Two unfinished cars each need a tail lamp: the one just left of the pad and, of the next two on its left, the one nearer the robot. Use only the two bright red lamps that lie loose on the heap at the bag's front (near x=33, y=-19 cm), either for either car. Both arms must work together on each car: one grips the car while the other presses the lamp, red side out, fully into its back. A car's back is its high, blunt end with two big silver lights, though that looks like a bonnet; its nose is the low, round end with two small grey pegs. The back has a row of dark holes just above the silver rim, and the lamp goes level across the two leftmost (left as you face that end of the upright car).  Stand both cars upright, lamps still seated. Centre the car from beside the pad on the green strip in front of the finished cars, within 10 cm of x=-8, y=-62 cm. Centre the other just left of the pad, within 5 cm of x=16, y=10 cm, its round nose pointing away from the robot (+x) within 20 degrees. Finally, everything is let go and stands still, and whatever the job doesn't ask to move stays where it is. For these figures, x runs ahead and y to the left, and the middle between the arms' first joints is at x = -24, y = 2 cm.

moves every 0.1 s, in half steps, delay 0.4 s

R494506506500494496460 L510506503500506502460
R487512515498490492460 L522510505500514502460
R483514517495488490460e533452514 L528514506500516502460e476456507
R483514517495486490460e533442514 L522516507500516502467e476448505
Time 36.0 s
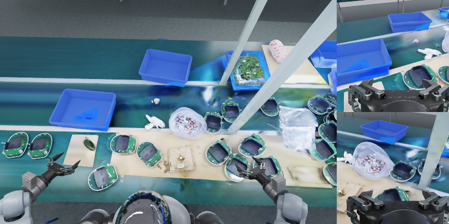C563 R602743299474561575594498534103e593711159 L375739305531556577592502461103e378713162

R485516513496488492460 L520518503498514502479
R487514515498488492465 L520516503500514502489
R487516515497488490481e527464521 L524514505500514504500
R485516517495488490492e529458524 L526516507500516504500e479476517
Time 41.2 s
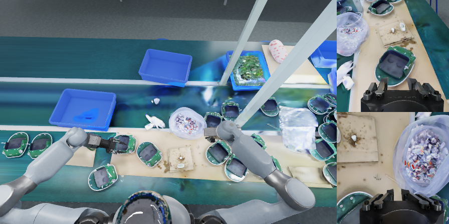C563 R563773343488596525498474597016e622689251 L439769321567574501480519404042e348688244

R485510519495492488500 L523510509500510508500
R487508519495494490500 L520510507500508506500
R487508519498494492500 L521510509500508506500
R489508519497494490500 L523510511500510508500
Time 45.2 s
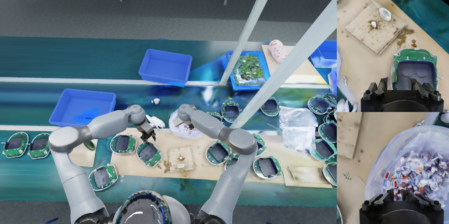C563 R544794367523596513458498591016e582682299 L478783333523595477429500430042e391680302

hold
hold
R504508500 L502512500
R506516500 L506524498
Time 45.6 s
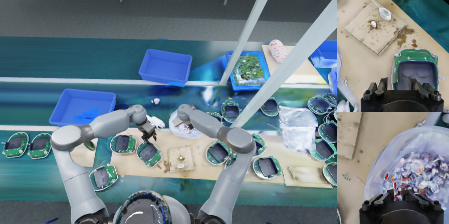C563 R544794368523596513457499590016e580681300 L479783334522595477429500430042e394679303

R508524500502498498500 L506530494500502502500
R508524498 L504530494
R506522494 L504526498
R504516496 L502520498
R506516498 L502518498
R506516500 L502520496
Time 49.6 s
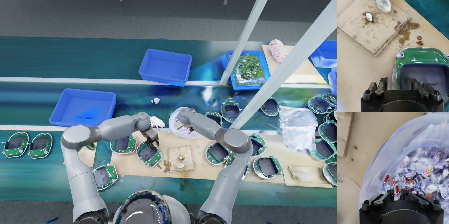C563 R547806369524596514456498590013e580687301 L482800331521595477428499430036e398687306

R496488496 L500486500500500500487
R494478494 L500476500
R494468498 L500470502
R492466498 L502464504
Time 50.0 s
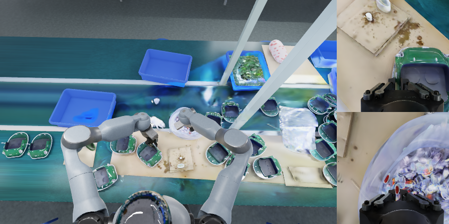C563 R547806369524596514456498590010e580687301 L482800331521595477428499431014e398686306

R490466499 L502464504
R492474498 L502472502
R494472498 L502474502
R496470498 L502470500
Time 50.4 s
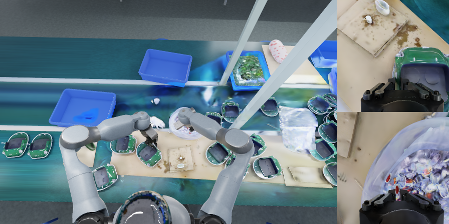C563 R546802368525596514456498590010e580685301 L482796330521595477428499431014e397684305

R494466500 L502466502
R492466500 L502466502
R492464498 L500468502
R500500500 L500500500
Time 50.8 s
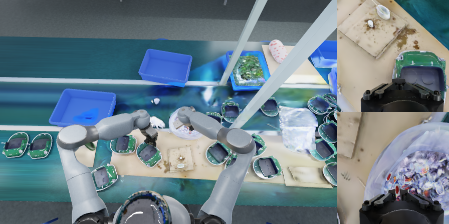C563 R545798367525596514456499590010e581682300 L482791330521595477428499431000e397682305

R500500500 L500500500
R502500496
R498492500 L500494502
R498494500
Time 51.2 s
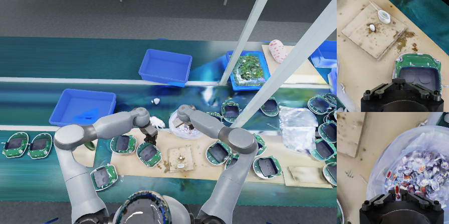C563 R544792367524596514456498590010e581679299 L482786331521595477428499431000e396679304

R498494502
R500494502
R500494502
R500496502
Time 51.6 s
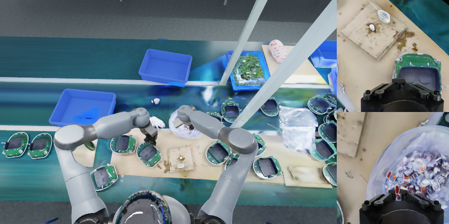C563 R545793366524596514456498590010e582680299 L482786330521595477428499431000e396679304

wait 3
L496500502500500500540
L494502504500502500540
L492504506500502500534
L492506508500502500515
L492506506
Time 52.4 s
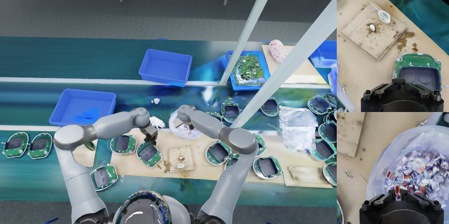C563 R544792367524596514456498590010e582679299 L482786330521595477428499431003e396679304

L490506505
L490508505500504500500
L492508504
L494506502
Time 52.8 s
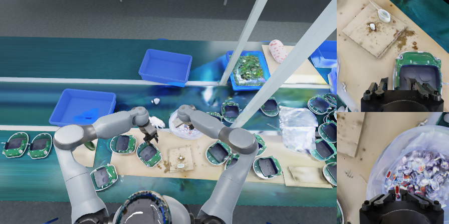C563 R544792367524596514456498590010e582679299 L481786332521595477427499431041e395679304

L496504500
L498504498
L498504498
L498504498
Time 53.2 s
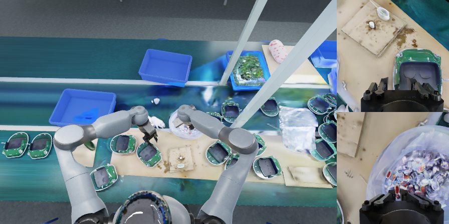C563 R545792367524596514456498590010e582679299 L480786333521595477426500432041e395680304

L498504498
hold
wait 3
L502512498
L506520496
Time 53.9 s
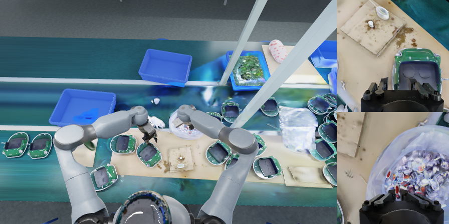C563 R544792367524596514456498590010e582679299 L479787333521595476426499433041e395680304

L506524492
L504520494
L504520496
L504512496
L504510498
L502512500
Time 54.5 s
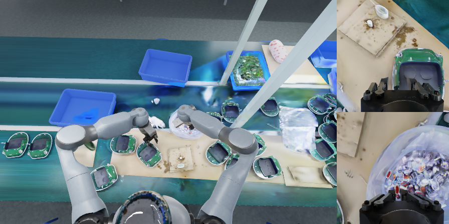C563 R544792367524596514456498590010e582679299 L480790332521595476426500433041e396681304

L502514498
L502514498
L504512498
L502510498
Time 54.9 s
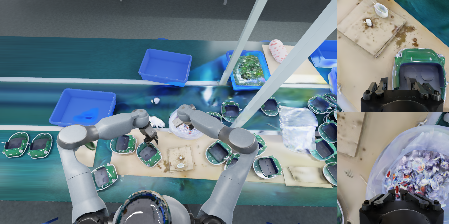C563 R544792367524596514456498590010e582679299 L481793331521595476426500433041e396683305

L502508500
L502508500
L502510500
L502510498
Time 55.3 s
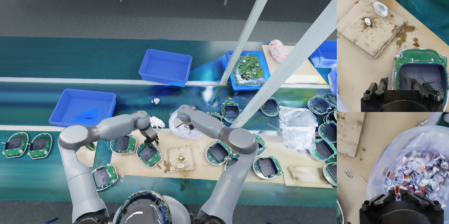C563 R544792367524596514456498590010e582679299 L481795330521595476426500433041e397684305

L502510498
L502508498
L502506500
L502506500
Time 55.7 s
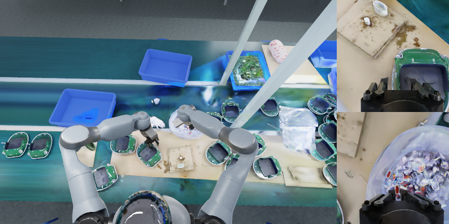C563 R544792367524596514456498590011e582679299 L482797330521595476426500433041e397685305

L502508500
L502510500
L502506500
hold
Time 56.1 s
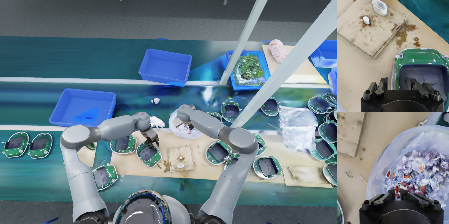C563 R544792367524596514456498590011e582679299 L482799329521595476426499433041e398686306

hold
hold
L500500502498500500460
L500500500498500500460
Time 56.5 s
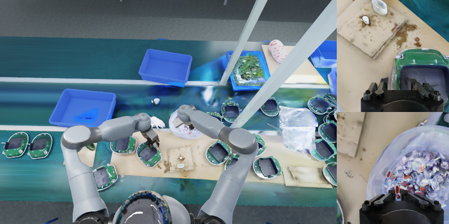C563 R544792367524596514456498590011e582679299 L482800329521595476426499433041e398687306

L500500500500498500469
L500500500500500500487
L500498500500500500487
L500500500500500500487
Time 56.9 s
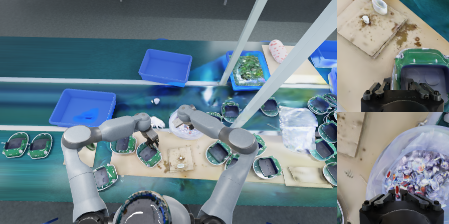C563 R544792367524596514456498590011e582679299 L482800329521595476426499433022e399687306

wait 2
R496492492500494504491 L500492502498498498490
R491484484502490508491 L500486502
R487478481505488510491 L498482504498496498490
R485478479507488510491 L500480506498494496490
R485482483504488508491 L500482508498494496490
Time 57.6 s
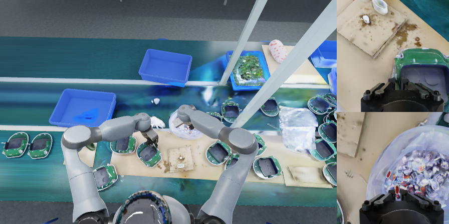C563 R544792366524596514455498590011e583679299 L482800329521595476426499432014e398687306

R485482481504488508491 L500482508498494496490
R485480483505488510491 L505478510498492494490
R487478479505488510491 L503476512496490494490
R487478481505488510491 L503478512496490494490
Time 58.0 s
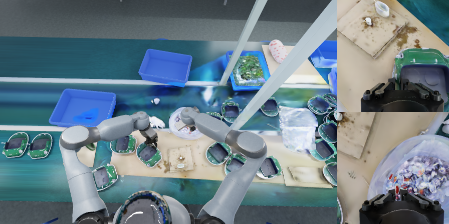C563 R543788363516597518449492586011e589677294 L482797330523594474428499430014e397686305

R487482481505488510491 L503480514498490494490
R487482483504488508491 L505482514496490494490
R487480481504488508491 L509482514494488494490
R485478481507488510491 L509482516494486492490
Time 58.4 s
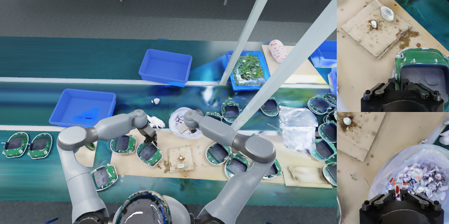C563 R540784360508597522444486581011e595675289 L482794331528592473432499426014e395686304

R487478481507488510491 L509482514494486492490
R487482481505488510491 L507484514496488494490
R487480483505488510491 L509486512496490494490
R489480483505488510491 L509486512494488492490
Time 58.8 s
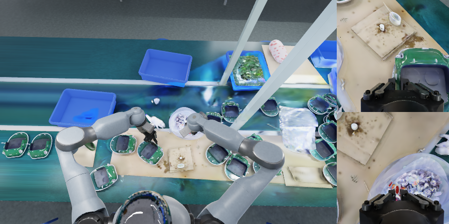C563 R538780356500597526438480576011e601674283 L484790333534590472438499421014e393686303

R485478481505488510491 L509486514494488492490
R487478481505488510491 L509486516496488492490
R487480483504488508491 L511488513496488494490
R489482483504490508491 L509488512494488494490
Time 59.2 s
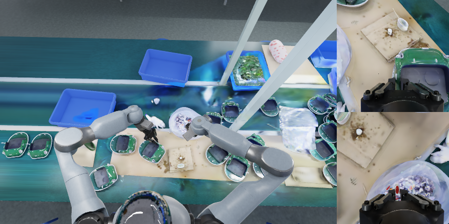C563 R536777353491595529434473570011e606674276 L485787335540587471445498417014e392687303

R487480481505488510491 L511486511494488492490
R487478481505488510491 L509488514494488492490
R487478483507488510491 L509488514494488492490
R487480483507490510491 L509488514496488494490
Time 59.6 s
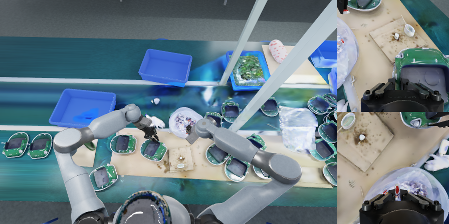C563 R534773349483594531431466564011e611674270 L487785337546584471452497412014e390689302

R489482481505490510491 L509488514496488494490
R487480481505488510491 L511486511494488492490
R487478483504488508491 L509488512494486492490
R487478483504488508491 L507488512496486492490
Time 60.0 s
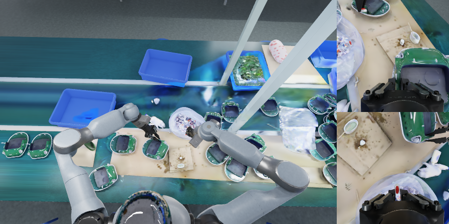C563 R532768346474591532428459557011e615675263 L489783339553580471459495409014e389691301

R487478483505488510491 L509488510496490492490
R489480483505490510491 L510488507494490492490
R489480483507490510491 L511488509494488492490
R487478481507488510491 L509486512494486492490
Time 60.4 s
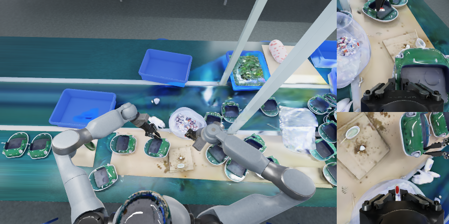C563 R530765342465588532427453549011e618677257 L490781342559576473467492406014e388692300

R489480481505488510491 L509486512494488492490
R489480485504490508491 L509488510496490494490
R489480485504490508491 L509490510496488494490
R487480483505488510491 L510488507494486492490
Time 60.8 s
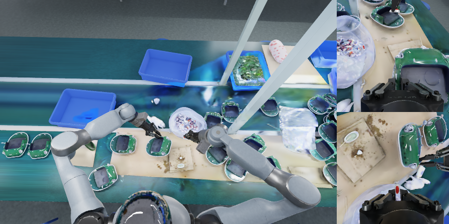C563 R528761339458585533427447543011e620678252 L492779343564573475473490404014e386694299

R489482483505490510491 L510488505494488492490
R489484485504490508491 L508488506496490492490e496492498
R489486487504490506491 L508488506496492492490e498490498
R494490492504494504491 L504492504498494496490
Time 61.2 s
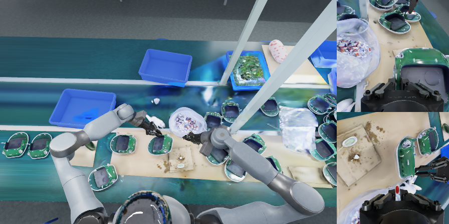C563 R525756335449580531427440534011e622680246 L494777345570568478482487402014e385695298

R490494493502496504491 L506490506496492494490
R485496491502494506491 L508488506494488492490
R485498491502492506491 L510490507494488492490
R487500491502494504491 L510490505494490494490
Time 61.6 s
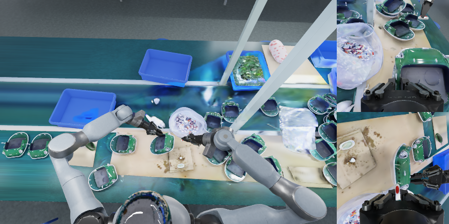C563 R523753332443577530429436528011e623681243 L495775346574564481488484402014e383695297

R490500493502496504491 L510490503496490494490e496492496
R494502494 L504490502498494496490e496486498
R494506496 L500496498
R492508498 L502494502
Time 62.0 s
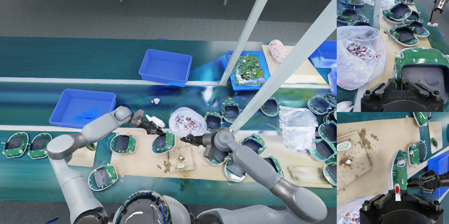C563 R521752331439574529430433523011e624682242 L497774348578560484495480402014e382696296

R492510500 L502494502
R492510498 L502494500
R492512498
R492512500498498500491
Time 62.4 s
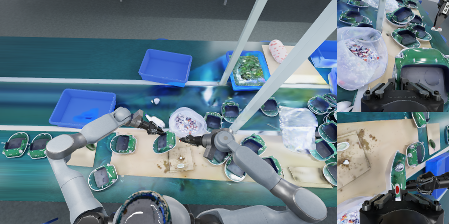C563 R520752330438572529431431522011e624682241 L497773348580559486498478402014e382695296

R492512498
R494510502 Le504486504
R494512500500500502491 Le504484504
R492512502
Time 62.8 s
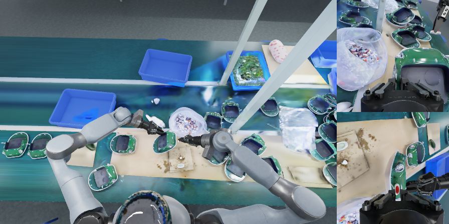C563 R518753331437572529431431522011e623682243 L497773348580559486498478402014e382695296

R496510500
R498506500
R500504500
R500504500
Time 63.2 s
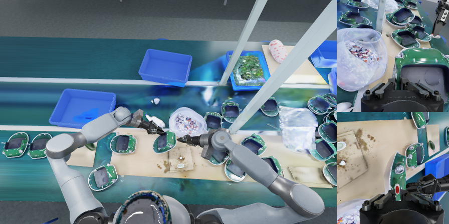C563 R517754331436572528431431521011e623682245 L497772348580558486498478402014e382693296

R500504500
R500504500
hold
hold
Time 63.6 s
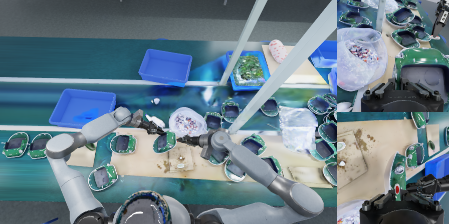C563 R516755331436572528431431521011e623682245 L497773348580558486498478402014e382693296

hold
hold
R500510498502500500508
R502518496
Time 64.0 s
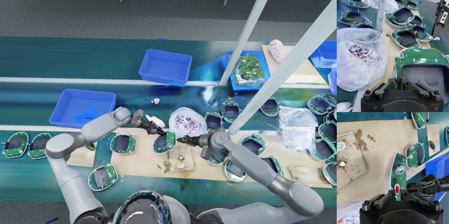C563 R516755331436572528431431521011e623682245 L497773348580558486498478402014e382693297

R498516492
R494508494
R490506497
R490508497
R490510497
R490508497
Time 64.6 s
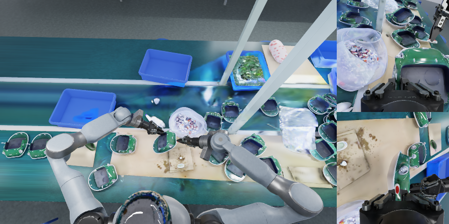C563 R516758331437572529431431521011e623682245 L497773348580558486498478402014e382693297

R494506496
R494506498
R494506498
R492508496
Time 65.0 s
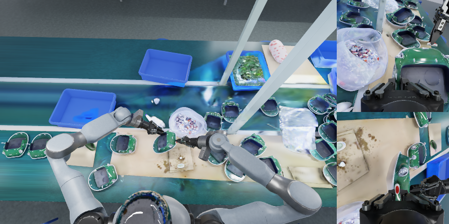C563 R515759331436572529431430521011e622682247 L497773348580559486498478402014e382693297

R492506498
R496504498
hold
hold
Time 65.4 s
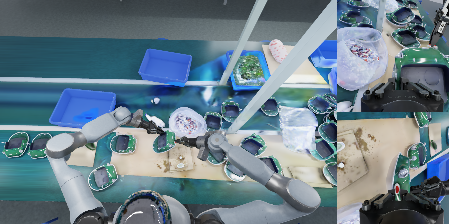C563 R513761331436572529431430521011e622682248 L497773348580559486499478402014e382693297

hold
R500500498500500500514
R502498498500500500510
R502496498500500500506
R504496500
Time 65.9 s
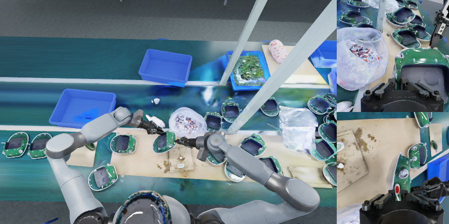C563 R513761331437572529431431521011e622682249 L497773349580559486499479402014e382693297

R510488499
R516482499 L498502504
R526472503 L498502504
R532462502 L498502502
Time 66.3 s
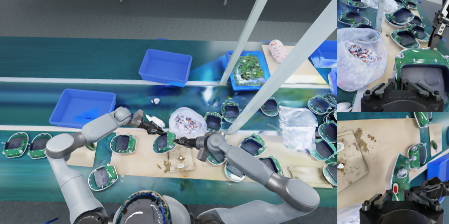C563 R513761330436572529431430521021e622682248 L498773348580558485498478402014e382693297

R522472505
R510486505
R502494502
R502494502
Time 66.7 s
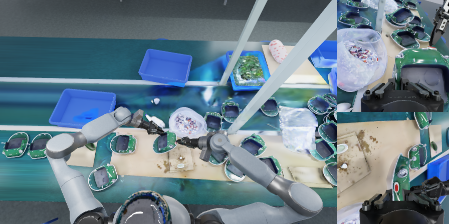C563 R517758329436572528431431521021e623682245 L498772348580558485498478402014e382693297

R500494502
R500496502
R500496502
hold
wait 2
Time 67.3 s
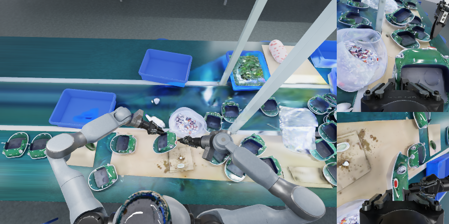C563 R519756330437572529431431521021e623683242 L498772348580558486498478402014e382693297

hold
R504496492492512496522 L506498494502494508490
R507492482483526491522 L511494485505490514490
R503486474481528489515 L521486473505490516490
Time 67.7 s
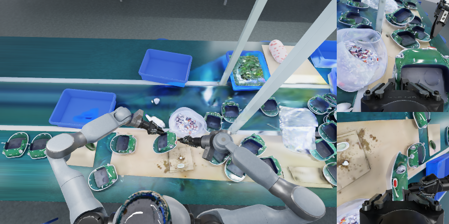C563 R519756330436572529431431521021e624683242 L498772348580558486498478402014e382693297

R500484472481526489500 L522486471505490516490
R499488484490514495500 L517488477502496508490
R499490484490514495500 L515488479502496508490
R507492478483522491500 L513492485505490514490
